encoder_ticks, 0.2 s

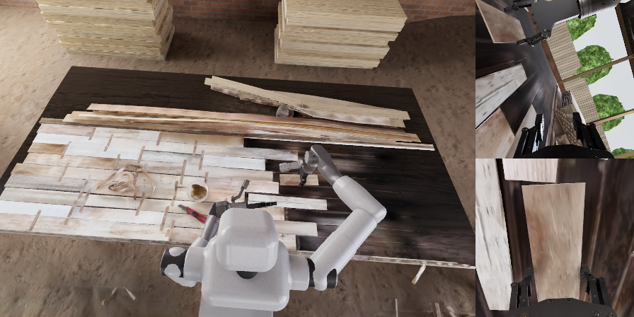R joints 93 45 -111 -73 15 22 67, 506 -289 81, 7 2 -100, 100 6 7, 62. L joints 3 1 19 -95 -60 56 -25, 337 -136 119, 20 -98 0, -31 -6 95, 41. Camera -95 41 1256, 51 1 -86, 7 -100 2
3103,2558,788,1217,2218,2296,2806,62,2080,2062,2262,966,1360,2685,1765,41

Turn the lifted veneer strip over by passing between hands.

3171,2696,762,1009,2189,2340,2768,51,2069,2095,2292,967,1299,2652,1793,40
